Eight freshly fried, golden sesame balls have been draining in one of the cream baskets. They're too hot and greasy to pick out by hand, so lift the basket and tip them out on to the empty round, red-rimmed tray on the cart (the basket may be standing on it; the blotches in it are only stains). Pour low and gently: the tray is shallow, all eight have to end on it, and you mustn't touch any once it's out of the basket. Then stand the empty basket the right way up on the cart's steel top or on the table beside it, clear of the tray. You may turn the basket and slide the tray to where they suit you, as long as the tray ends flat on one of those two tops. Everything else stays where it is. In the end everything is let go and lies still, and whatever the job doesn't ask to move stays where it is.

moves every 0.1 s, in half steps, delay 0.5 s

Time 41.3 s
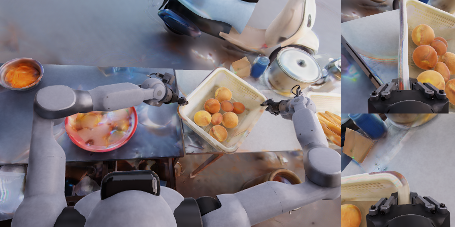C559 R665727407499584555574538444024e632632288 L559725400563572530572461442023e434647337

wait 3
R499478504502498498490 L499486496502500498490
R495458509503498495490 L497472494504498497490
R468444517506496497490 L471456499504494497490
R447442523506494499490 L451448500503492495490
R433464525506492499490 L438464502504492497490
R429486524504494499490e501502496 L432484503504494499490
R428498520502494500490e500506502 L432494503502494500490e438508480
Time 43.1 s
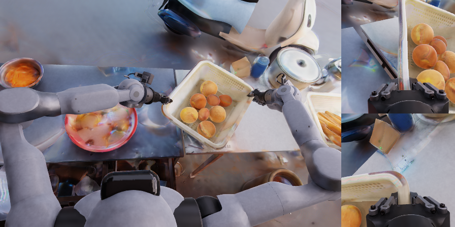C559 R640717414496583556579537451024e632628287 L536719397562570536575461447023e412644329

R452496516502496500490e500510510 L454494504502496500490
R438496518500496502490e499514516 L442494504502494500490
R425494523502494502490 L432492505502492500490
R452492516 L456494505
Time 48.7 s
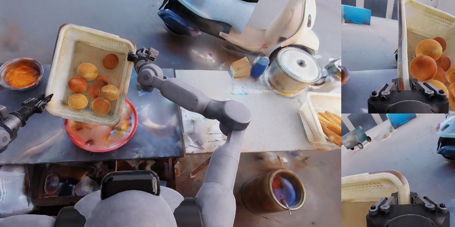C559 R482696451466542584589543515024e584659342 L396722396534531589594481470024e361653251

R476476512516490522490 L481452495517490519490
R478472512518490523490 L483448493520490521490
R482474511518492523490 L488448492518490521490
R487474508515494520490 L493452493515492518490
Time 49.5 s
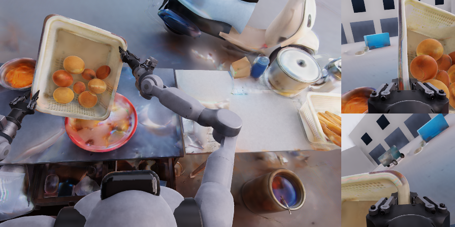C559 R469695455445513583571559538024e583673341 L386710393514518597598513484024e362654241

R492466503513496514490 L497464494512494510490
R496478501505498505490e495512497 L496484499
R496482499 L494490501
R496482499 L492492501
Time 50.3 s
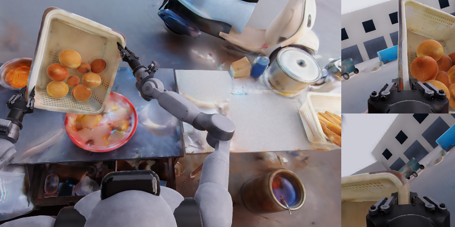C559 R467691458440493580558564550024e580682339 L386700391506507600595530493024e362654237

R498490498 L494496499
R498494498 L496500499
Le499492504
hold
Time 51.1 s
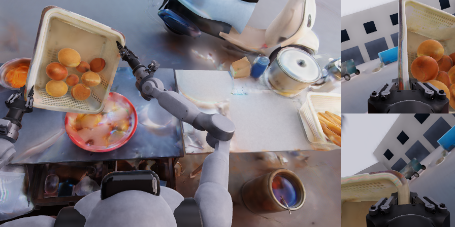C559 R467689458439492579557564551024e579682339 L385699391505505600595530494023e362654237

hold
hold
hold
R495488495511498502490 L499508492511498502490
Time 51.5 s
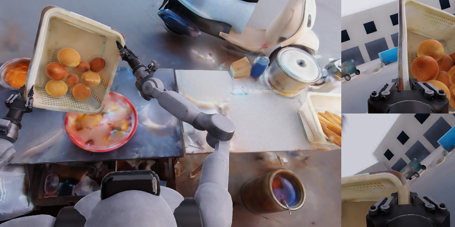C559 R466689458439491579557564551024e579682339 L385698391505505600595530494023e362653237

R490476489521496505490 L498514486521496505490
R492488487521496505490 L500524486519496505490
R498498488519498505490 L500526488517498505490
R500502490515500506490 L501522492515498508490
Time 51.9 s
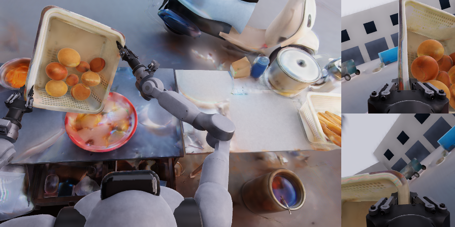C559 R466689458439491579557564551024e579682339 L385698391505505600595530494023e362653238

R501506494513500506490 L499520496513500508490
R502506498511500504490 L500514500509500507490
R502506500507500505490 L498510502507500505490
R505508505503502506490e487528492 L499500508505502505490
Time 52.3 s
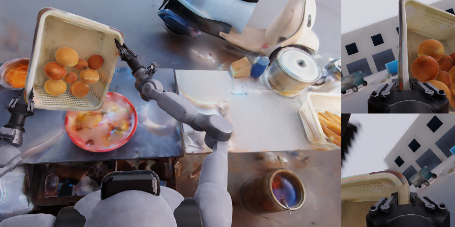C559 R465684456438480576554559560024e578684339 L385699389502493600594533500023e362653243

R508514509501502506490e482530491 L500494512501502508490
R514522514498502511490 L503484518498502512490
R519528519494504513490 L506476521496504515490
R519532519492504513490 L506470521496504515490
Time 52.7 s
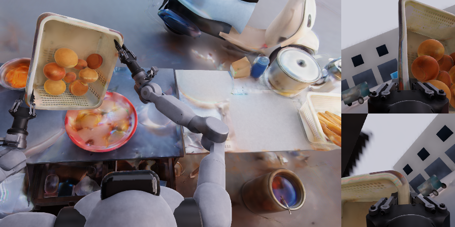C559 R465682454438468572551554567024e575688338 L384702389502482598593537505023e361655251

R521534517492504513490 L508470523494504513490
R521532515494504513490 L510470521494502513490
R516530510496504513490 L509474515496502511490
R513528506495502509490 L508478509497502509490
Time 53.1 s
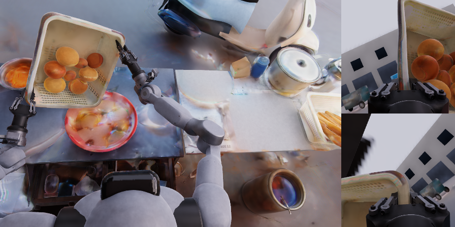C559 R467685456441464573548556567024e572693337 L384701391504482598590543504024e361655252

R511526502495502507490 L507482505499502508490
R506524501495502507490e486526486 L505480503499502508490
R504526501495502509490e483528485 L503480504497502509490
R504524501495502507490 L503482504499502508490
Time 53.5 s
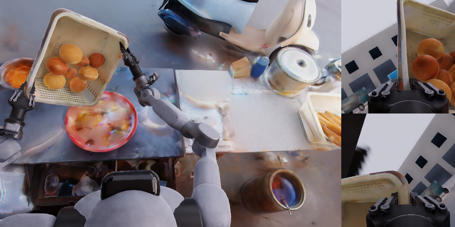C559 R470690458447461575544564564024e568698335 L386696396508487599585552500024e361654249

R504520499497502505490 L504482501501502506490
R504516497499500504490 L504486499
R502516498 L504488497501502504490
R502510498 L504492497
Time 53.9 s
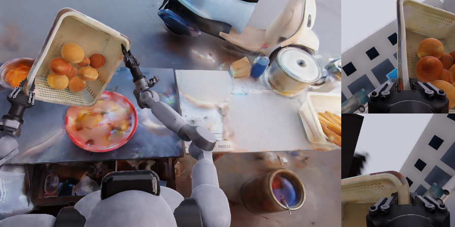C559 R472694459450460577541567562024e566702333 L386693397510489599582557498024e361654247

R500506498 L501494496502500502490
R497500494502500498490 L499498492506500499490
R493496493503500495490 L496504488505500495490
R491494493503498495490 L492508489505498495490
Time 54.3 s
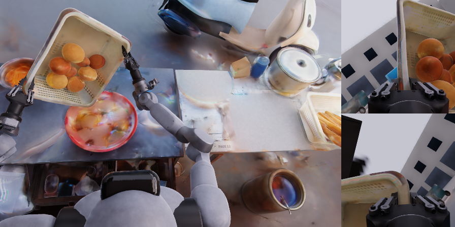C559 R472696458452459577538569561024e564704332 L386692397511490599580560497024e361654246

R490490491505498493490 L492508489505498495490
R488488492505498493490 L490510489505498495490
R488488492505498493490 L488512490505498495490
R488490492505498493490 L490514489505498495490
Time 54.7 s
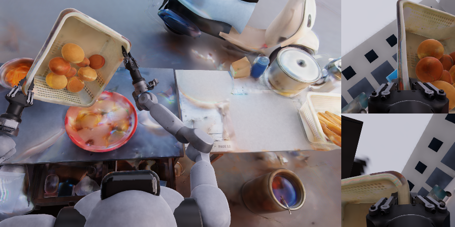C559 R472695458452458577538569562024e564704332 L386691396511488599580560498024e362654246

R488490490505498491490e506502497 L492516489505498493490
R490488489505498491490e510502496 L494520489507498493490
R492488489505498491490 L496522488507498493490
R492488489505498491490 L496522488507500493490
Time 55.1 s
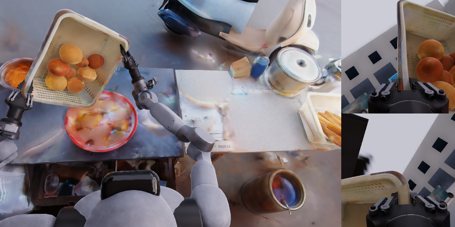C559 R470691456450456575540565565024e565703332 L385693394510484598583556501024e361654247

R490484489507498491490 L496520488507500493490
R492490491505498491490 L498520490505498495490
R494494491505500493490 L499516492503498495490e501516508
R497498492503500495490 L499512494504500497490e500516502
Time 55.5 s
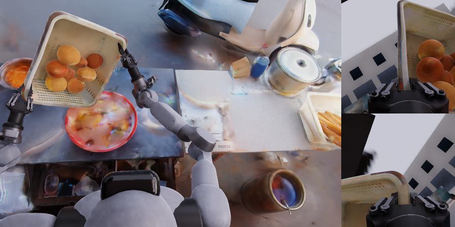C559 R468688455447456572543559568024e566702333 L384696391508479598585552505024e361654250

R497498492501500496490 L499508494504500497490
R497498494501500496490e503508493 L499508496
R497500494e501510494 L499506496502498500490
R499504496500498498490 L499504496
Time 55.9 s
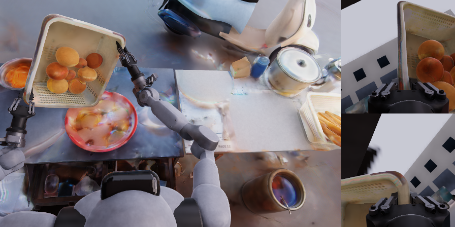C559 R467684453444455570545554571024e568700334 L384700389506474596588547507024e361656255

R499504494502498498490 L499504496502500500490
R501502494 L501502496
R501504496 L501502496
R505508495500500500490 L503500495502500502490
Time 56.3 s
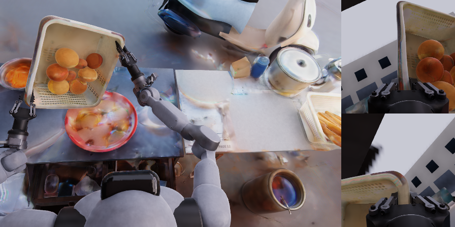C559 R466682451443455568547551572024e569700333 L384702388505472596589545509024e362658256

R507510495500500502490e498518488 L506498497
R512516498499502504490e496524487 L508494499501500504490
R516520499497502507490 L508488499499500508490
R516520499497500507490 L510484498499500508490
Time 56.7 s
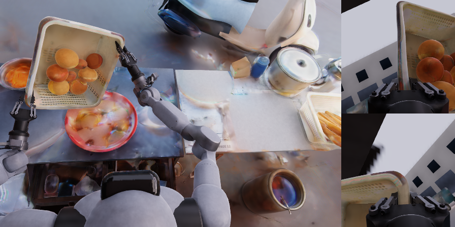C559 R466681451442455568546550573024e570701333 L384702388505471596589545509024e362658257

R518520499499500506490 L512484498499500508490
R518518497499502506490 L512488496501500508490
R515518495499502506490 L510490496503500508490
R513516494501500506490 L509492494503500506490
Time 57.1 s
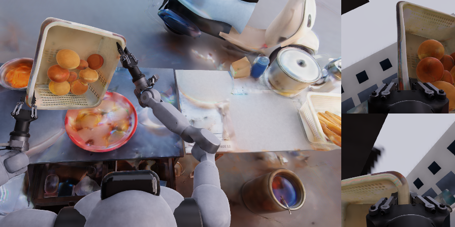C559 R468682450443453567546550574024e570703331 L385702387505470595588546510024e362658257

R513514492 L509494492503500504490
R512514490501500504490e495524483 L511496490503500504490
R512514488503500506490e493526481 L510496488505500505490
R510516488 L508498488505500505490
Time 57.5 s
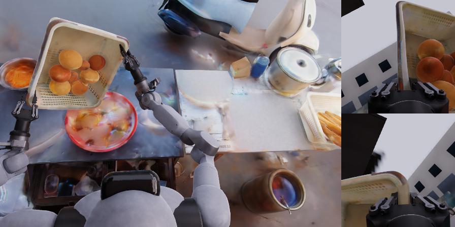C559 R472684449446450567543552574024e570706329 L388700387507471595585551509024e362657255

R511514490503500504490 L509500490505500503490
R509512490 L507498493503500504490
R507514493500502502490 L505500493503500504490e501508494
R506512489502500502490e493520485 L506500489505500505490
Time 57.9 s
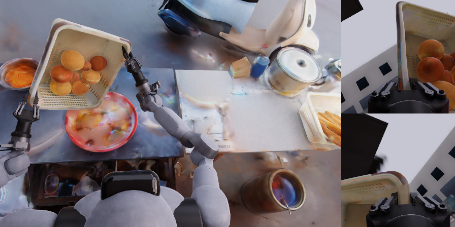C559 R474685447448446566541552575024e569709327 L390699385508469595584554510024e362658255

R508512488503500504490e493520483 L506500489505500505490
R505512495 L503500495
R500510500
R498508500
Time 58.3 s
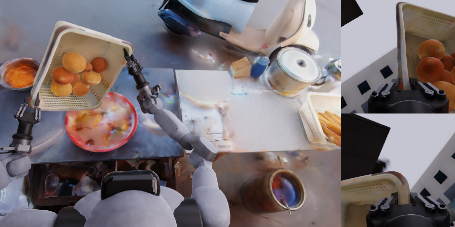C559 R476686445449443565539552576024e569711326 L391699383509467594582555512024e362658256

R498508500
R498508500
R498508500
R498508500
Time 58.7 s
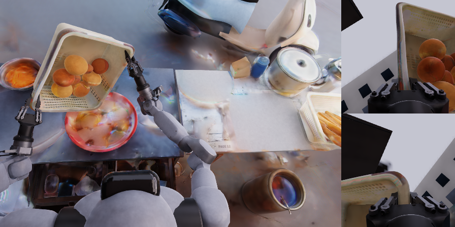C559 R478686443451441564539550577024e568713323 L393699382510465593581557513024e362659255

R498506500
R498504500
R498504500
R500504500
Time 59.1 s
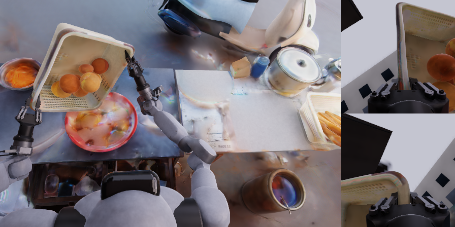C559 R478686443451440564539551577024e568713323 L393699382510465593581557513024e362659255

hold
hold
hold
hold
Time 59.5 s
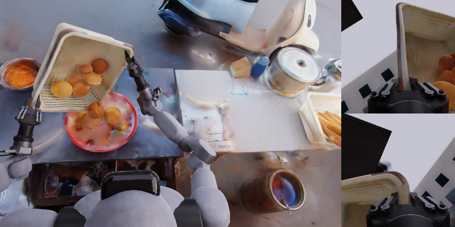C559 R478687443451441564539551577024e568714323 L393699382510465593581557513024e362659255

hold
R507502483509500503490 L506506487509500503490
R515500467515500506490 L512510474515500506490
R518504464515500508490 L514522473515500506490
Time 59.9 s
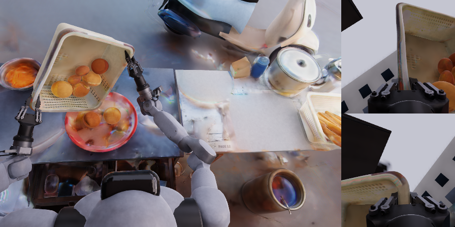C559 R478687443451441564539551577024e568714323 L393699382510465593581558513024e362659255

R516498463517500507490 L514524473515500508490
R514494465517502507490e476524480 L510520476515500508490
R512490465517502507490e474524478 L509516478513500506490
R515486469515502508490 L509510482513500506490e507550479
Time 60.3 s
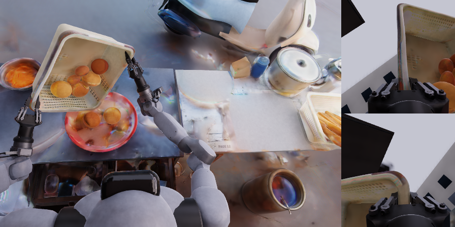C559 R478687441451438561538548579024e567715322 L393699380511460591580558516024e362661257

R514482473515500506490 L510508484513500504490
R512480476513500506490 L510502486511500504490
R512482478511502506490 L510500488511500504490
R514482477511502506490e482514487 L511498490511500504490
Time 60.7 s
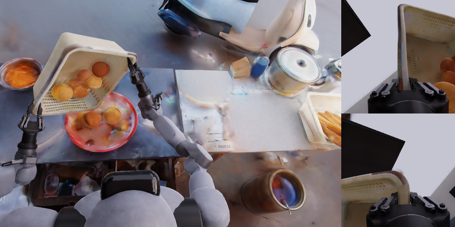C559 R482687433455429553536540584024e564718319 L395701374513450585577560523024e363667262

R517484479513500506490e479514485 L511498492509500505490
R522484474513502508490 L512496490511502506490
R521484470513502508490 L514496489513502508490
R521484470513502508490 L512494488512502508490
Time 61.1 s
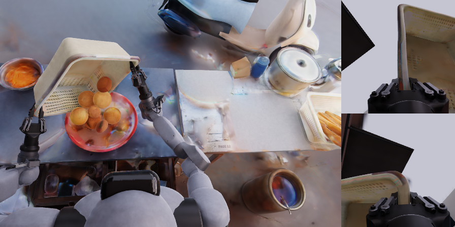C559 R485684429457423547535534587024e562720318 L397701371515443581575560528024e364675258

R521482470513502508490 L512490488512502508490
R518486475512502508490 L509494492509502507490
R513488482509502507490e476508490 L508498497507500505490
R507490493507502505490e475506494 L505500503505500503490
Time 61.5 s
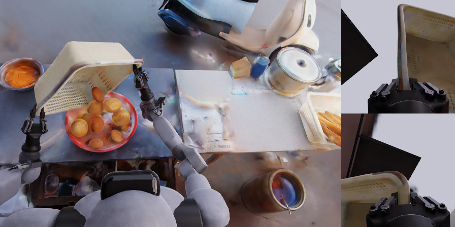C559 R489680423462416539535526590024e559722315 L400699369520436574572560533024e366682254

R506494499 L503502508
R501488506502500502490 L502494510502500500490e510524486
R501478506 L502486510e511522482
R497476505504500501490 L499484506502500502490
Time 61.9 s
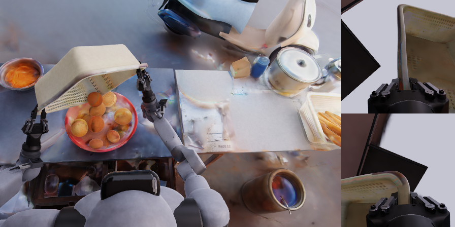C559 R493678418467412533535521591024e558723314 L403696367524431568570561537024e368688251

R496478503e485494507 L499486506
R498480502 L499488506
R500484502503500504490 L501490506e506514489
R500486500 L501492504500502502490e510520486
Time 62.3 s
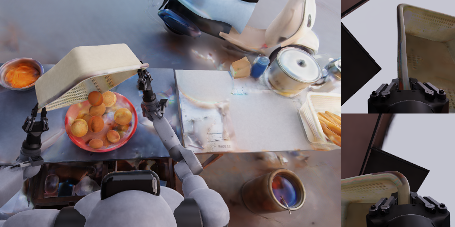C559 R495677418469410530536519592024e555724314 L403695368525430566569561539024e370691250

R498484498 L498494502
R500488498 L502498502502500500490
R501490496502500502490 L504498501
R503494493 L504502497
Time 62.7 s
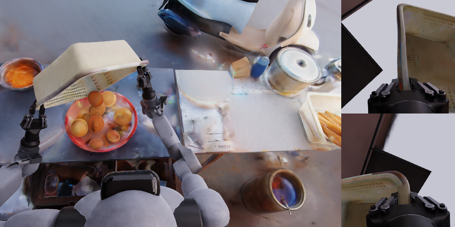C559 R494673419469409529535517592024e553723315 L402691370526429565568561540024e370692249

R502496489504500501490 L503502495502500502490e508516488
R502500486 L502506489e512520484
R502506486502500502490 L500512490
R500506488 L501512492
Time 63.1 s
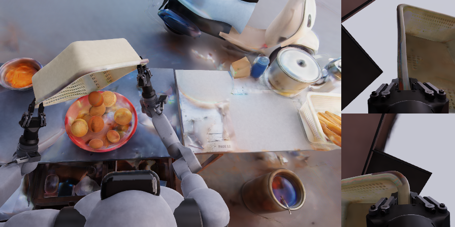C559 R494671419470409528535517592024e553722316 L402689370527428564568561540024e371694247

R500502488 L501510492500500500490
R502500486504500501490 L500510490
R501504484 L502512489e514520486
R502504488 L503512491500502500490e516524485
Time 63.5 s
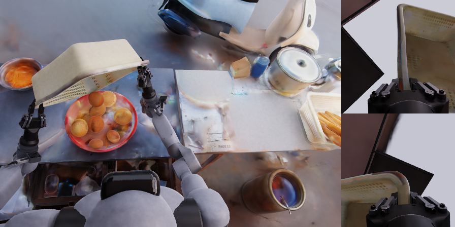C559 R495671417471408526535515592024e553723315 L403689369528427563568561541024e373696246

R501502492 L501510496
R499498496e489504496 L500506500
Re489502496 L500504500
L502504502
